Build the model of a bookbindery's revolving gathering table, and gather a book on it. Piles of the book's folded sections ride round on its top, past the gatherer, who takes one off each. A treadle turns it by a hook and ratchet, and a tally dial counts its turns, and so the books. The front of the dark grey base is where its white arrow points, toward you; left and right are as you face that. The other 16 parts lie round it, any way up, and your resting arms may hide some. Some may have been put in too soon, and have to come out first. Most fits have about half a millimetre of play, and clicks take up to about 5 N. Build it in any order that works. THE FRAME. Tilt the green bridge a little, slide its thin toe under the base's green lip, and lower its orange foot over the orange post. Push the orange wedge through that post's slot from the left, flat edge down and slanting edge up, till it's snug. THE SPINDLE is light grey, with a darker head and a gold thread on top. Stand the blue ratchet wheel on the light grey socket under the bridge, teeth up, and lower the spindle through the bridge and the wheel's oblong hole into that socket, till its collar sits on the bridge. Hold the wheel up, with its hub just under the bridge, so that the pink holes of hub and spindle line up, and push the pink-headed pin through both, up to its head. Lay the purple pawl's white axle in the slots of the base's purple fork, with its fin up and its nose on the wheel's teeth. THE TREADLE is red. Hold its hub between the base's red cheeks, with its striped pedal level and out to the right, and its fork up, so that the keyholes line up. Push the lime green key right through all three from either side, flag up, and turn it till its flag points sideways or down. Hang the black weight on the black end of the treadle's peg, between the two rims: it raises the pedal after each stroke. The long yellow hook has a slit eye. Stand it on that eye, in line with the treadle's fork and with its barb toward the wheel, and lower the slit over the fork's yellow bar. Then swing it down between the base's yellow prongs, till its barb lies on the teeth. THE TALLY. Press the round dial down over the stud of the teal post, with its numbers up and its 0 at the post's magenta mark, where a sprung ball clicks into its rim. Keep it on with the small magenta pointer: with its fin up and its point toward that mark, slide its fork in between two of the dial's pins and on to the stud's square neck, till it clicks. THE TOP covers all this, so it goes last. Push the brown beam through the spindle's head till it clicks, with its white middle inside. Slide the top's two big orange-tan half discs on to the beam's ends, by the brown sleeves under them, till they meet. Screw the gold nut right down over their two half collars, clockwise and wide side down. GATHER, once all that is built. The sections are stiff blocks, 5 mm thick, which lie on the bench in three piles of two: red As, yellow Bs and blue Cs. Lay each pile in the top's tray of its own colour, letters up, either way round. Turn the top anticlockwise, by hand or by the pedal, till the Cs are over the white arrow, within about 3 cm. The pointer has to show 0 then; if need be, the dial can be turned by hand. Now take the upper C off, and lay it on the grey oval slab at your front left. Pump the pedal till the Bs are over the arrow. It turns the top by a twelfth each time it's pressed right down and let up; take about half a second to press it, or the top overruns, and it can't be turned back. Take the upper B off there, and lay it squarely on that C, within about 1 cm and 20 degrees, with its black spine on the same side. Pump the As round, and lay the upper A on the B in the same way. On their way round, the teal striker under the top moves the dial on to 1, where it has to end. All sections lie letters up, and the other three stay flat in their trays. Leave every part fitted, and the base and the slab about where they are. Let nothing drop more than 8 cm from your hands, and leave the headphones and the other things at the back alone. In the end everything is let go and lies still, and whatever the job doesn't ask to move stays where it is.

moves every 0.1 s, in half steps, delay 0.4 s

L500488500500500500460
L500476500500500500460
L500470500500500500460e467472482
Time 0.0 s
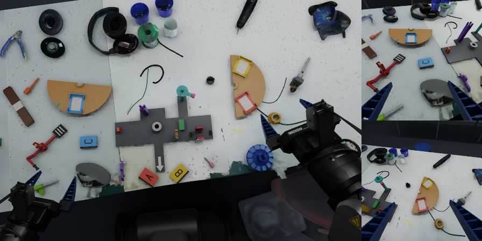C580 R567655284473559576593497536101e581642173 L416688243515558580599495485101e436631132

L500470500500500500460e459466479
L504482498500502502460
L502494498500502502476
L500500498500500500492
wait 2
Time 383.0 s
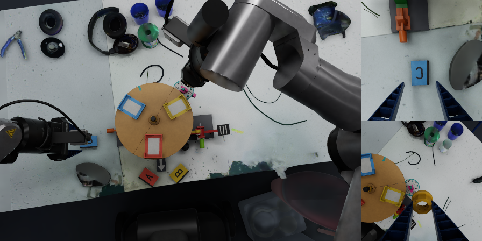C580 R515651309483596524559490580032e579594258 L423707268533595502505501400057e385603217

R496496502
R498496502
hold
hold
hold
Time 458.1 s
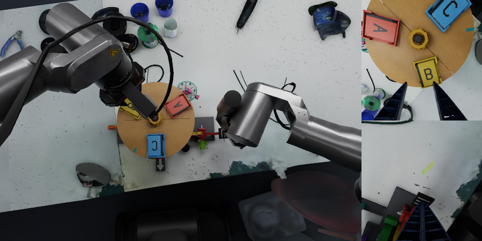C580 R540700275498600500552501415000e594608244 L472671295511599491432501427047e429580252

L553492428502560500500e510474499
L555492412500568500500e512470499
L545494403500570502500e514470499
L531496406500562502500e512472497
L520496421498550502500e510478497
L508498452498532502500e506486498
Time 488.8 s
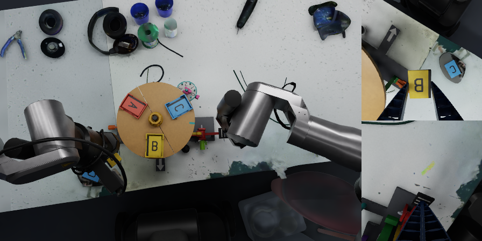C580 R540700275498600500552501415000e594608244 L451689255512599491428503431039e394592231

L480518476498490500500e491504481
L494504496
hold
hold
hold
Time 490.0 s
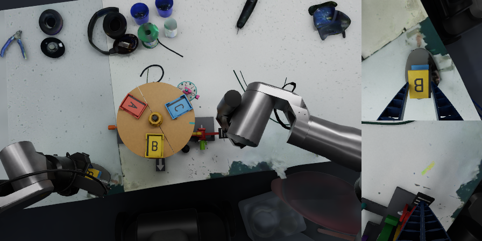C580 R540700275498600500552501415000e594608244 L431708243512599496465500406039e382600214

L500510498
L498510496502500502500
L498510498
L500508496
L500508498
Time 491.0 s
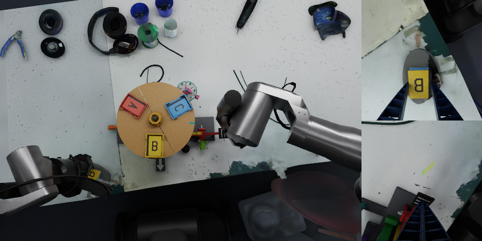C580 R540700275498600500552501415000e594608244 L431712242510600498465502406039e383602214

L500504498
L500504498
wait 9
L500502498500502502514
L500502498500502502508
L500502496
hold
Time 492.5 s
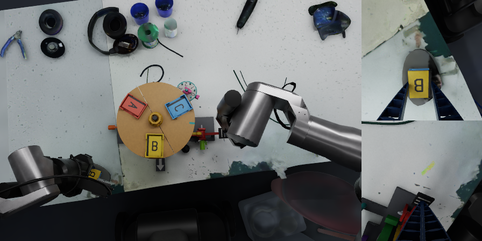C580 R540700275498600500552501415000e594608244 L431713242510600498465502406039e384603214

hold
hold
hold
hold
hold
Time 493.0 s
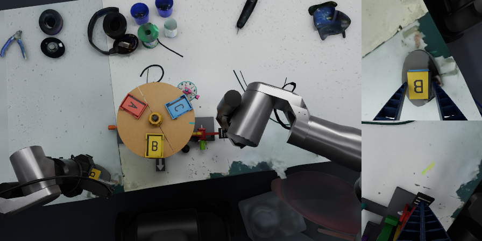C580 R540700275498600500552501415000e594608244 L431713242509600498464501407047e384603214

L498488500
L498476500
L496472504
L498470506
L496470504
L498472504
L498484504
L500492504
hold
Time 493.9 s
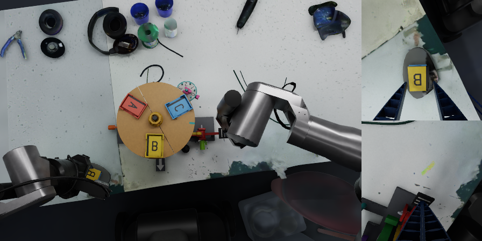C580 R540700275498600500552501415000e594608244 L431708242509600498464501407047e382600213

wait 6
R502512500 L500492500
R504522500 L502484500
R506530496 L502482502
R506532494 L502482502
R504532494 L502482502
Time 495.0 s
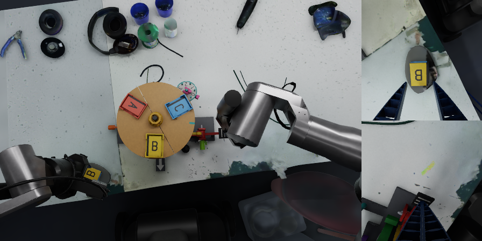C580 R540700275498600500552501415000e594608244 L430704242509600498464501407047e382597213

R502532496 L504482502
R502522496 L502488502
R500522494 L502486502
R498528496 L502480500
R498526494 L502482502
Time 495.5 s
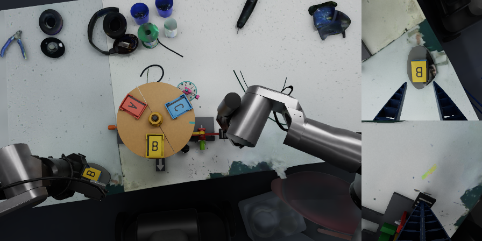C580 R541707275498600501552501415000e593611243 L431700242509600498464501407047e381595213

R498520496 L502480502
R498518496 L504474502
R500500496 L504478502
R502482494 L502486502500502500500
R504472496 L502488502
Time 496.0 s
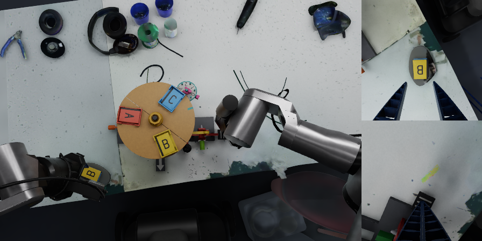C580 R541712275498600500552501415000e592613243 L431696242509600498464501407047e381592213

R506470502 L502486502500504500500
R504476502 L502490502
R502476502 L500490502
R498472502 L500490500500502500500
R496468502 L502488500
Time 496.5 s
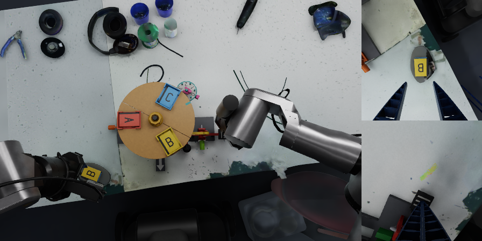C580 R541709274498600500552501415000e592612243 L432691243509600497463501407047e380590212

R496470502 L502488500500504500500
R498472502 L502488502
R504494502 L502486502500504500500
R506516502 L504482502500506500500
R508528501 L504482504500506500500
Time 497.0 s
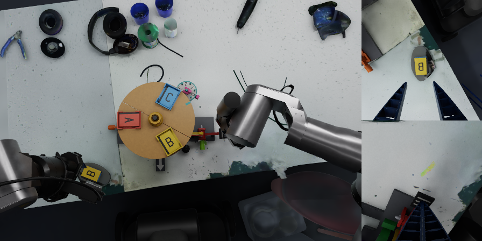C580 R540703274498600500552501415000e594609243 L432688243509600497461501408047e380588212

R506532496 L504482504500508500500
R504532496 L504482502500510500500
R502532494 L506482502502512500500
R502522494 L504490502502508500500
R500524494 L506488504500510500500
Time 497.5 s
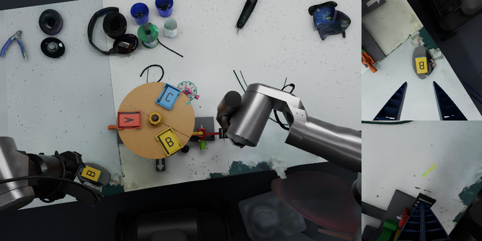C580 R541704275498600501552501415000e594609243 L433684243508600496456500410047e380586213

R498528498 L508482505498514502500
R498526494 L508484507500510500500
R498520494 L512484507500512500500
R498518496 L514480507500518500500
R500500496 L515482509502516500500
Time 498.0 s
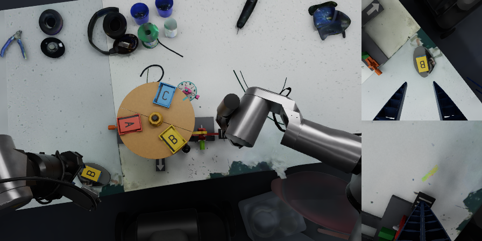C580 R541710276498600501552501415000e592612243 L434680243508600495447500415047e381584214

R502482494 L512488505500510500500
R504472496 L512492503500508500500
R506470502 L510492505500508500500
R504476502 L508494505500506500500e507486511
R502476502 L508494505500506500500e507486513
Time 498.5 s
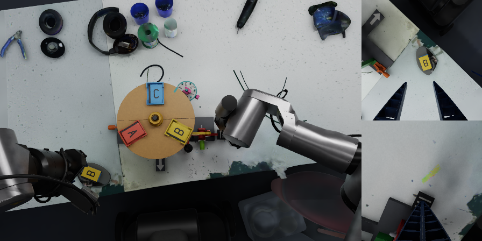C580 R541712275498600500552501415000e591614243 L437676245506600494437500422047e382583216

R498472502 L508494507500508500500
R498468502 L510494505500508500500
R496470502 L508494505500506500500
R498472502 L510494505500506500500
R502494502 L512494507500510500500
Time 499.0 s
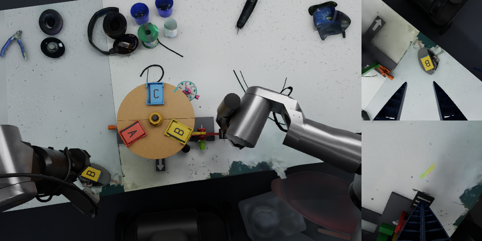C580 R541706274498600500552501415000e593611243 L439674245506600494432500426047e383582219

R508516503 L515492509500512500500
R508528501 L515492509500512500500e516484521
R504532496 L517492509498512500500e516482521
R502532496 L515494509498512500500
R504532494 L516496507500512500500
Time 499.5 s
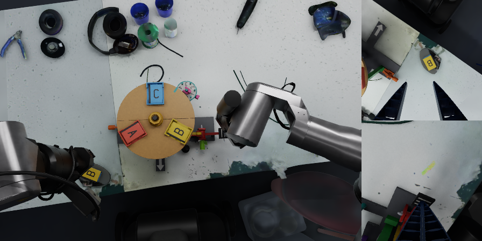C580 R540701275498600500552501415000e594608243 L441672247505600493426499433047e385581222

R502522494 L510498505500508500500
R500524494 L514496507500510500500
R498528498 L517496509500512500500e518488521
R500526494 L518496507500510500500e519484519
R500520494 L517496509500512500500
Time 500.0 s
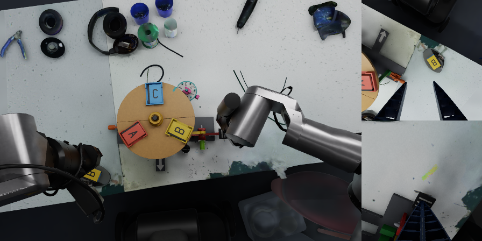C580 R541708275498600500552501415000e593611243 L445670248505600492419499441047e389579226

R498518496 L523496512498518500500
R500500496 L519498509498514500500
R504482496 L515498509500508500500
R504472496 L512500507500508500500e515486513
R506470502 L514500507500508500500e517482513
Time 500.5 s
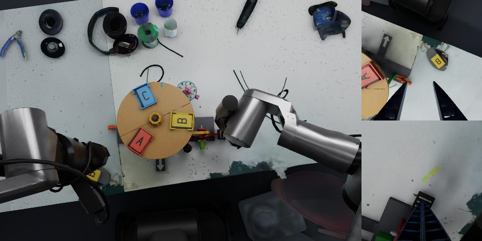C580 R541712275498600500552501415000e591614243 L450669250504599491413499451047e392578230

R504476502 L510500505500506500500
R500474502 L510500505498506500500
R498472500 L510500505498506500500
R496470502 L512500507500508500500
R498470502 L512500505500508500500
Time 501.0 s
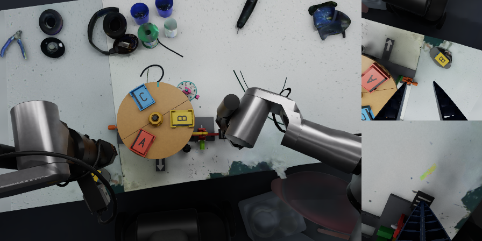C580 R541708275498600500552501415000e593612243 L453669252503599490409498459047e396576234

R498470502 L512500505500506500500e515486509
R502494502 L514500507500510500500e519484511
R506518502 L515500509500512500500
R508528501 L517500509498512498500
R506532496 L517502509498512498500
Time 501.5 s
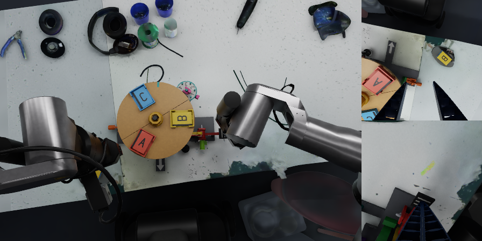C580 R540701274498600500552501415000e594609243 L456669252502599489406498465047e399576236

R504532496 L517500509500510500500
R502532494 L518500507498510500500e523490514
R502522494 L512500505498508500500e517488509
R500522494 L513502509500508500500
R498528498 L519502509500514500500
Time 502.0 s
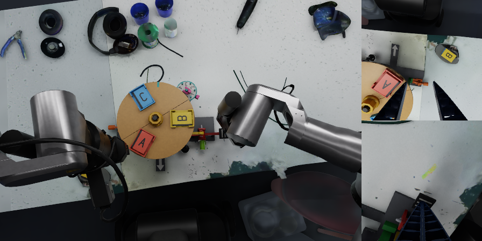C580 R541705275498600501552501415000e593610243 L460669254502599488403499476047e403575240

R498526496 L518502507500512500500
R498520494 L519500509498512498500
R498518496 L523500512498516498500
R500500496 L521500510498510500500e527490512
R502482496 L516500505500506500500e523486510
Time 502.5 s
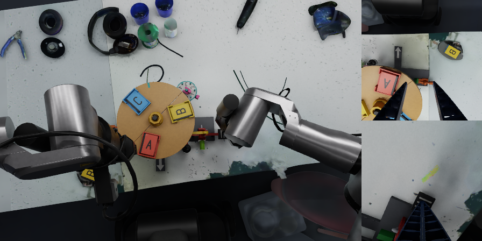C580 R541711275498600500552501415000e592613243 L464669256501599487401499486047e408574243

R504472496 L511502509
R504470502 L512502507500504500500
R504476502 L510502505
R502476502 L510500505
R500472500 L512500507500502500500
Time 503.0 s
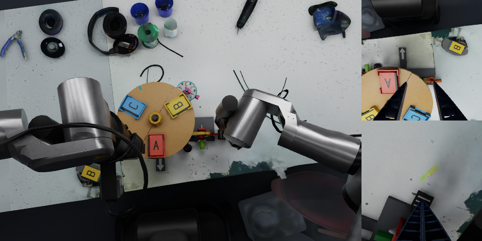C580 R541711275498600500552501415000e592613243 L469668258500599486400500495047e413573245

R498468502 L512500507
R496470502 L512500505500502500500
R496472502 L512500505498504500500e518488505
R500482502 L517500509e523490508
R502492502 L521502514500504500500
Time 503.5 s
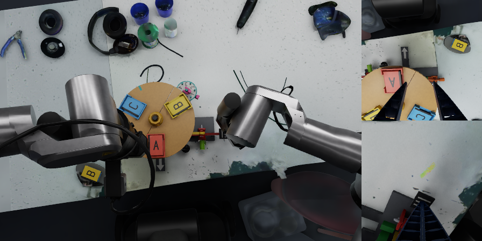C580 R541705274498600500552501415000e594610243 L471669259500599485400500498047e415573246

L516502507
L516500507
L517500509
L520500507
L518500507
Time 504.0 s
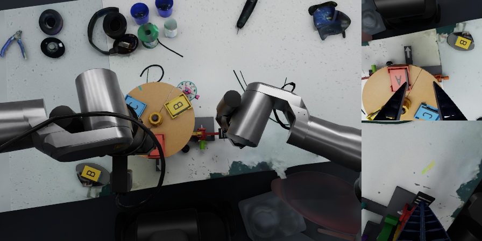C580 R540700274498600500552501415000e594608244 L475669261500599484400500501047e420573248

L516500507
L514500507e518490503
L512500505e518488503
L512502507
L512502507
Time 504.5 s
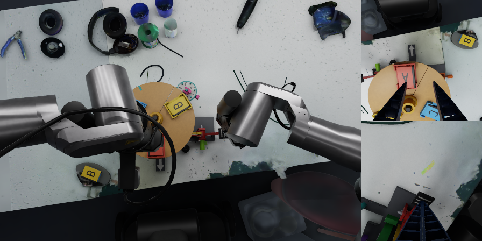C580 R540700275498600500552501415000e594608244 L479669262500599484400500501047e424573249

L510502507
L508502505
L508500503
L510500505
L508500505
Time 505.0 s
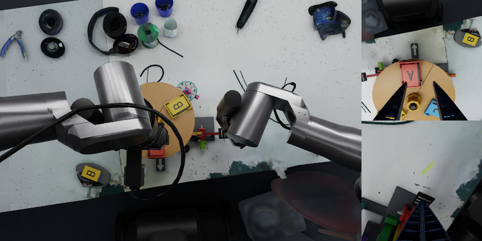C580 R540700275498600500552501415000e594608244 L482669263500599484400500502047e428572250

L506500502
L508500503
L510500505
L510500505
L508500505e512490501
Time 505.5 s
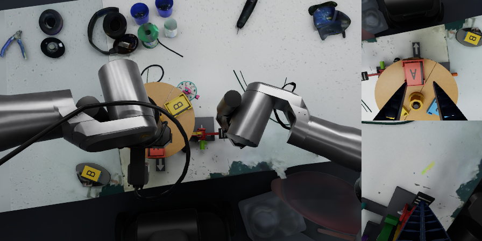C580 R540700275498600500552501415000e594608244 L484669264500599484400500502047e429573251

L508500505e514490501
L508502507
L506502504
hold
hold
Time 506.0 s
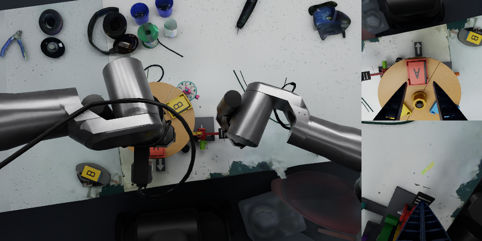C580 R540700275498600500552501415000e594608244 L486668265500599484400500502047e432572251

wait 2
L500510498
L500516496500498500500
L500520496500496500500
L500518496
L500516496500496500500
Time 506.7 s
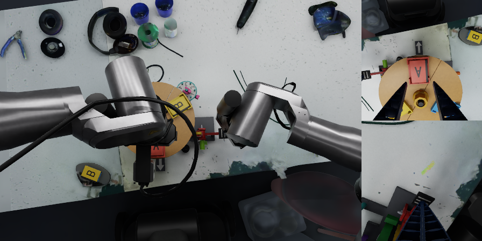C580 R540700275498600500552501415000e594608244 L487669265500599484400500501047e433572251

L500510496
L500508496
L500510496
L498512496
L498512496500498502500
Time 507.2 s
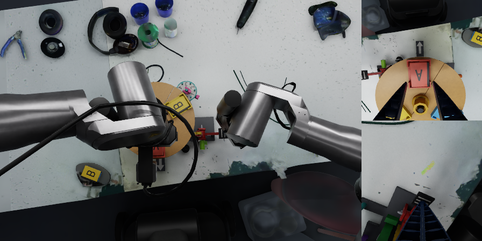C580 R540700275498600500552501415000e594608244 L487672265501599485400500498047e433574252

L500510498
L500510498
L500510500e494516502
L500508498500498500500e494516502
L502508496
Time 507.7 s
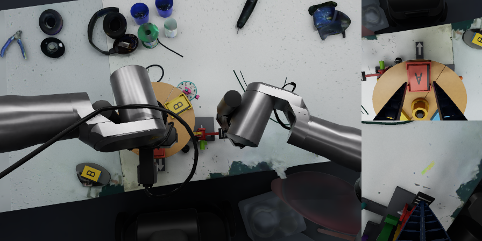C580 R540700275498600500552501415000e594608244 L487675264500599484400500497047e434575252

L500508498
L500510498
L498510498
L500510498
L500508498
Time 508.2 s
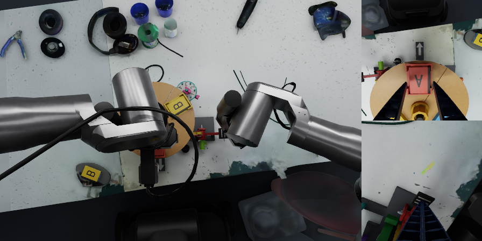C580 R540700275498600500552501415000e594608244 L487676264500599485400499496047e433577252

L500506500
hold
hold
hold
L498502500500500500486
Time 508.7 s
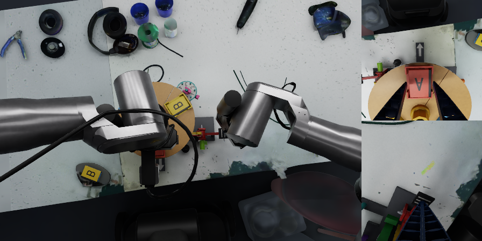C580 R540700275498600500552501415000e594608244 L487678264500599485400500496047e434578252

L500502500500500500486
L500500500500500500492
L500500500500500500494
L500500500500500500494
L500500500500500500494
L500500500500500500504
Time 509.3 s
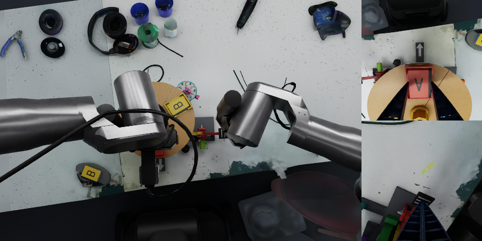C580 R540700275498600500552501415000e594608244 L487679264500599484400500496039e434578252

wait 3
L500488500
L500476500
L500478500
L500478500
L500474498
L502480500
L500490498
L500496498
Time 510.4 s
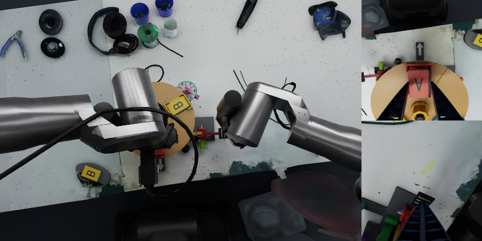C580 R540700275498600500552501415000e594608244 L487676264500599485400499496039e433577252

hold
hold
hold
hold
L488500493498494498500e480506497
